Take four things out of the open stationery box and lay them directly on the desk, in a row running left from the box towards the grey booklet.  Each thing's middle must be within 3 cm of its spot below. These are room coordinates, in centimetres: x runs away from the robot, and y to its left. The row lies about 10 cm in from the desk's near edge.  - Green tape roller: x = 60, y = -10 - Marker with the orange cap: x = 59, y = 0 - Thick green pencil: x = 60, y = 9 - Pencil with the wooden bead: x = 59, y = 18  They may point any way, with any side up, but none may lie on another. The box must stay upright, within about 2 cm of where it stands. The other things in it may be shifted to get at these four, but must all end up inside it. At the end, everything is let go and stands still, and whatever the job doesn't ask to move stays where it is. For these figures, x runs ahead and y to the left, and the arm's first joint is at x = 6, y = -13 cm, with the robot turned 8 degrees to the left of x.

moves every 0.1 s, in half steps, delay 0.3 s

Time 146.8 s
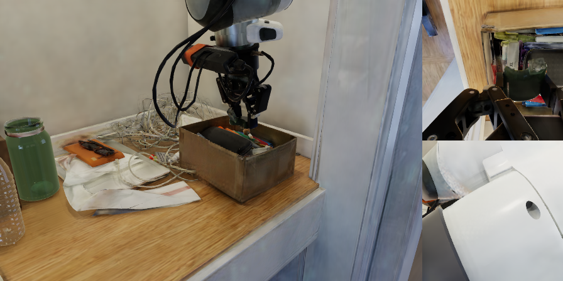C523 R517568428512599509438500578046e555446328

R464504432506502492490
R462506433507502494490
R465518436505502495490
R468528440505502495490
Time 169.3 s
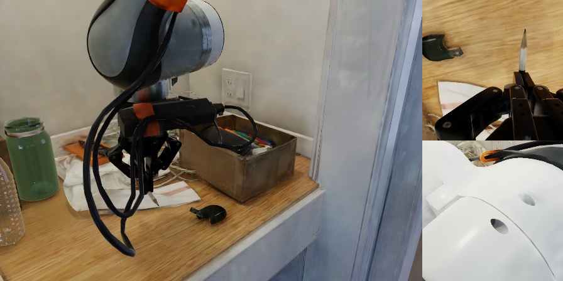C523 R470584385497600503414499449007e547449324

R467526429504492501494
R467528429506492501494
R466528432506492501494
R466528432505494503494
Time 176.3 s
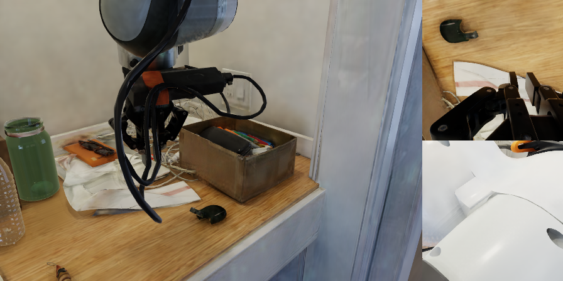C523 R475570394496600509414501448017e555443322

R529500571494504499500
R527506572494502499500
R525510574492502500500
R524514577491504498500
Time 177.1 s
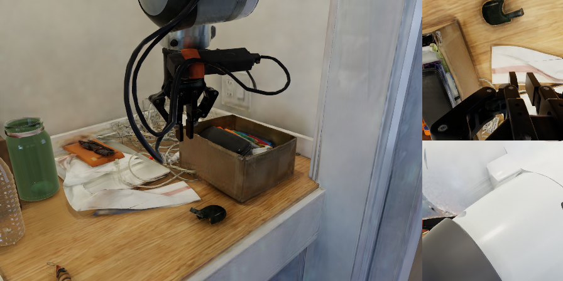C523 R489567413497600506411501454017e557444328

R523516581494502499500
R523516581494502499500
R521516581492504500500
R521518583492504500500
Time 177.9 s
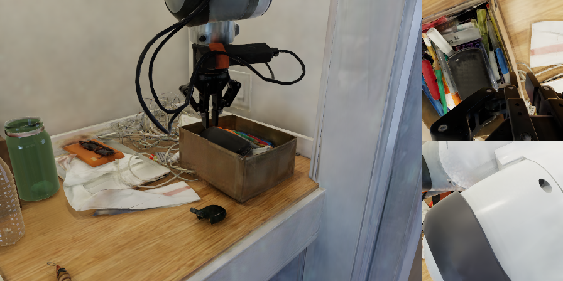C523 R501568434499600505408501460017e556450337

R522520585492502502500
R522520585494502501500
R522520585494502501500
R521520583494502501500
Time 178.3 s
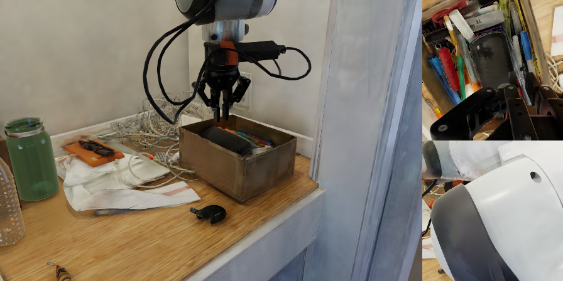C523 R508568445500600504407501463017e555454343

R521522583492502502500
R518522580492502502500
R513522575494502501500
R507522566
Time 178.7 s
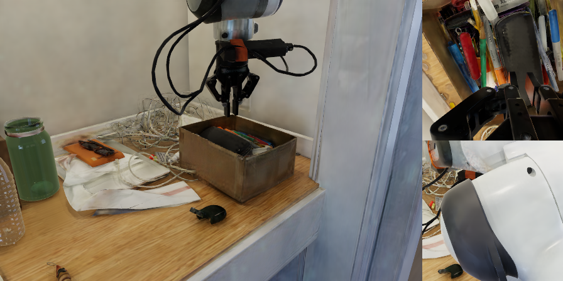C523 R514569455501600503406502466017e555458349

R496520546495498503500
R494520538495498503500
R493518534495498503500
R495518532495498503500
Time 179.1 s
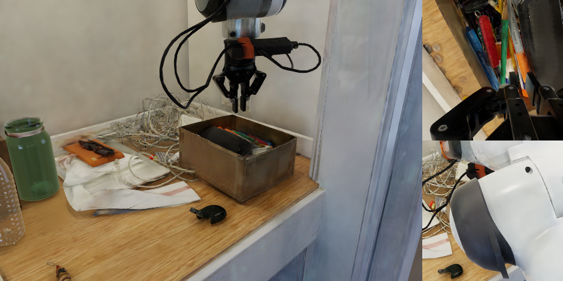C523 R519569464502600503405502469017e556463354

R495518532495498503500
R496518530495498503500
R496518530495496503500
R496518528495496503500
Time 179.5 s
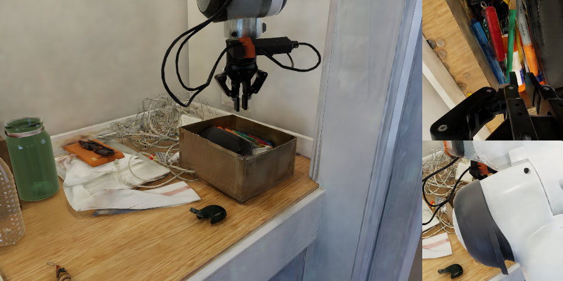C523 R520570467502600502405503470017e556466356

R493518524495496503500
R490518519495496505500
R487518513495496505500
R486518509495496505500
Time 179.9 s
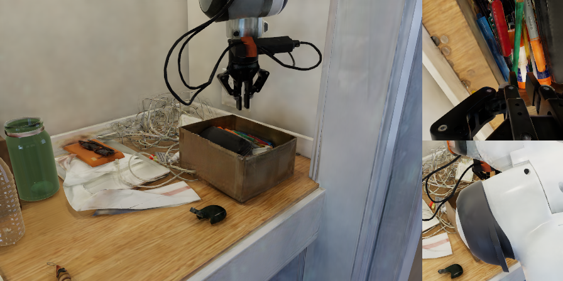C523 R521570470502600502405503470017e556468358

R486518509495496505500
R485518507495496503500
R488514511497496503500
R490508510
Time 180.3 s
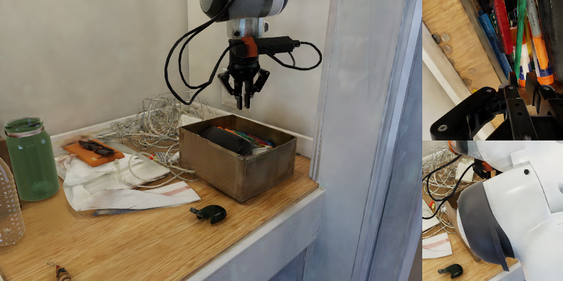C523 R521571470502600501405502470017e556469359

R494502508
R495498503
R498494498
R499496496
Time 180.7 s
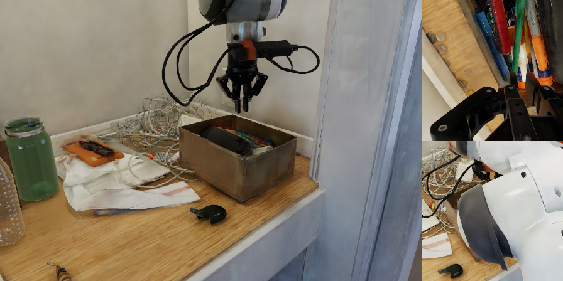C523 R520573472501600500405501468017e555472360

R501496496
R501498496
R501498496
R501498496
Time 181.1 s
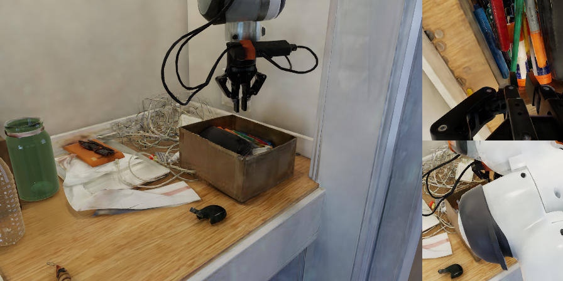C523 R520572472500600500405500468017e555472361

R501498496
R501498496
R503498495
R503498495
R503498495
R503498495
R501498496
R502498498
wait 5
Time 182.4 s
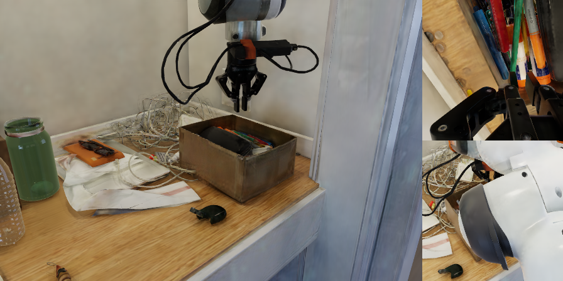C523 R520572471500600500405500468017e555472360

R500522502
R500542502
R499560506500502500500
R499568513
R498562517
R496556519
R494548520
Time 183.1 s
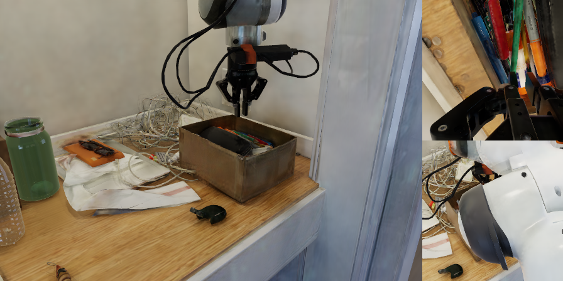C523 R520578469501600498405500468017e555473361

R494542518
R494536518
R494532518505502503500
R494532518505502503500
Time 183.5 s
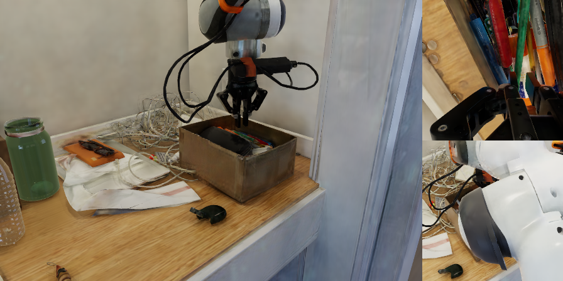C523 R521583469501600498405501468017e555475362

R493532516
R493532516
R493528516
R493522516
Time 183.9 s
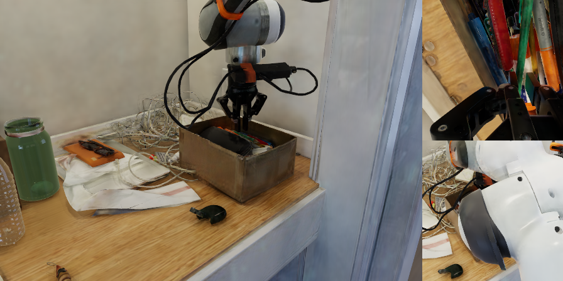C523 R521586469501600498405501468017e554476363

R493518516
R493516516
R493514516
R495514515
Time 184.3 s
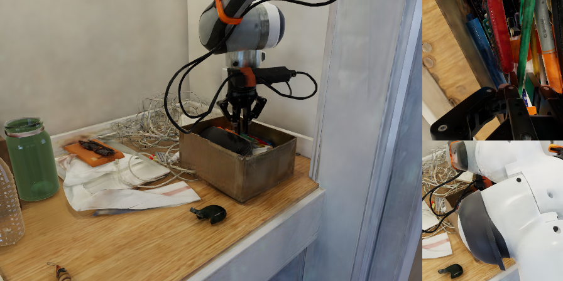C523 R521588469502600498405501468017e554477363

R497514515
R498510511
R498504509
R497502507
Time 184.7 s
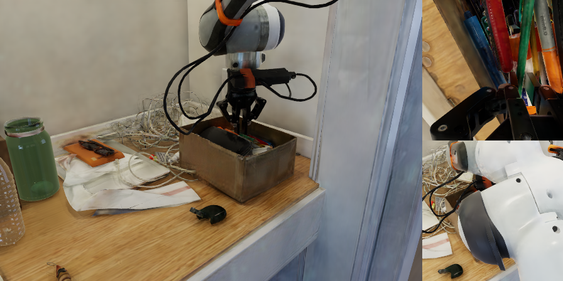C523 R520589470500600499405500469017e554478363

R497502507
R499502504
hold
hold
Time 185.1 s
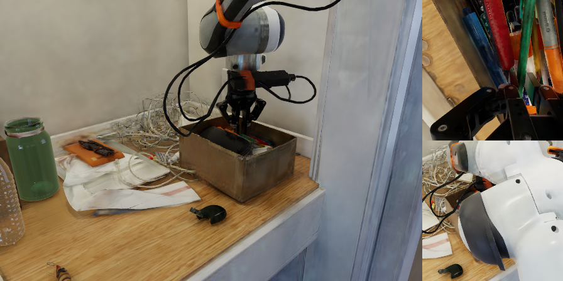C523 R520589471500600500405500469017e554478364

hold
R503500497
R503500497
R503500497
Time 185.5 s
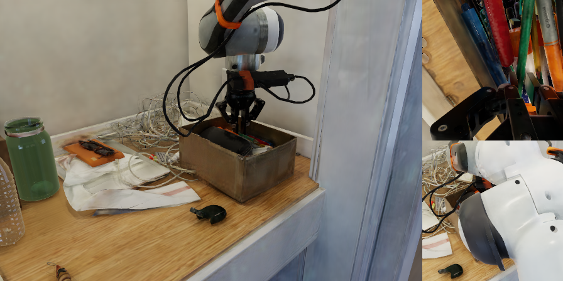C523 R520589472500600500405500469017e554479364

R503500497
R503500497
R503500497
R503500497
R503500497
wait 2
R499500496
R499500496
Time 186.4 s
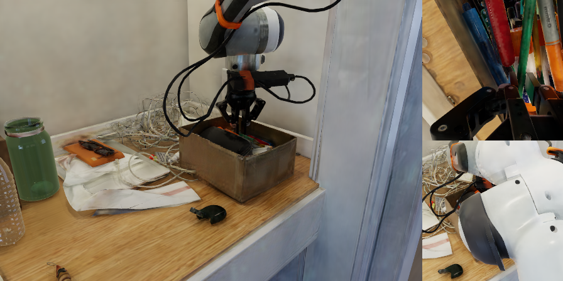C523 R520589472500600500405500469017e554479364

R499500496
R499500496498500500483
R499500496500500500483
R500500498500500500486
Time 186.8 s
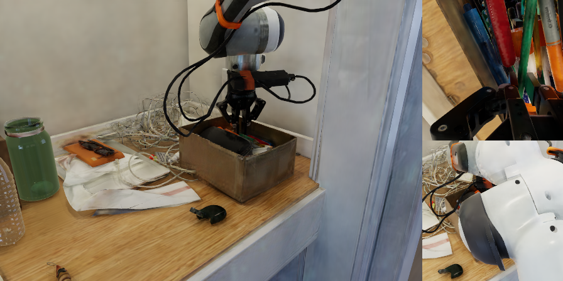C523 R520589472500600500405500469017e554479364

R500500500500500500491
R500472500500500500491
R500446500500500500491
R490406484
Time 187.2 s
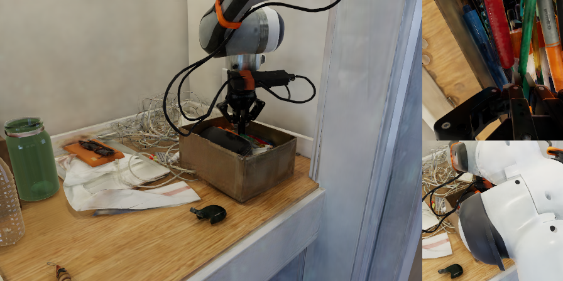C523 R520589471500600500405500469009e554479364

R478368466
R458358432
R446362399
R463404410
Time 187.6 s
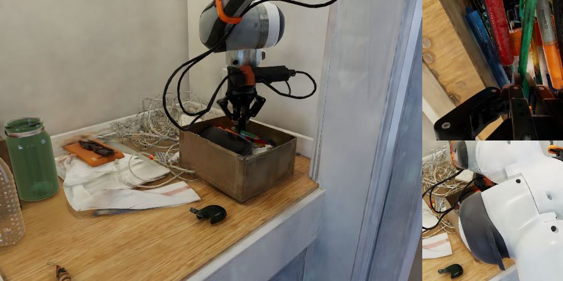C523 R519583471500600499405499469009e554475362

R486442431
R507472459501504496491
R520488479501506496491
R518490490503506497491
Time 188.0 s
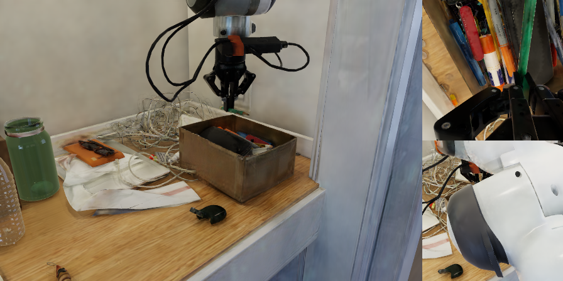C523 R510567461499600499406498467009e553466355

R511486493503504497491
R503482495
R498484498
R496490499
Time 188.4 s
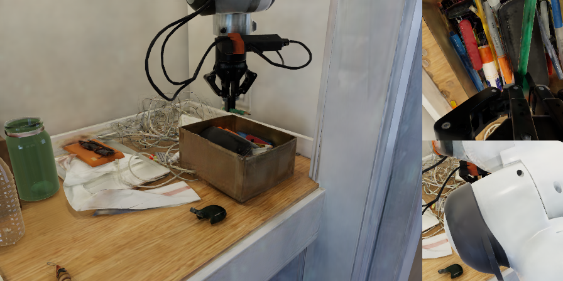C523 R513568459501600498405500468009e554463352

R496498499
R496504501
R497506503
R499504504
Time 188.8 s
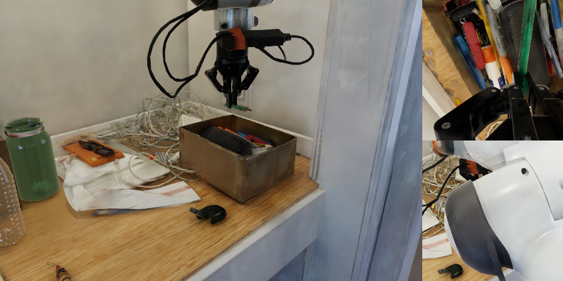C523 R513565458501600499405500469009e555461351

R499502504
R499502504
R499502504
R499502504
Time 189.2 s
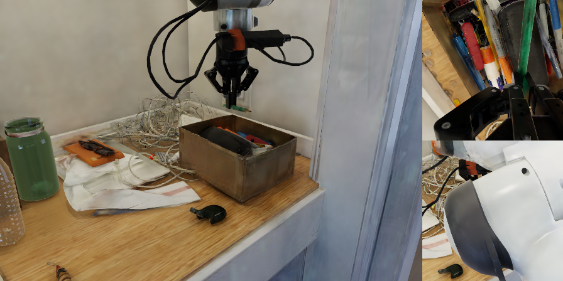C523 R513566458500600499405500469009e555461351

R499502504
R499502504
R499502504
R499502504
R499502504
R499502504
R499502504
R499502504
R499500504
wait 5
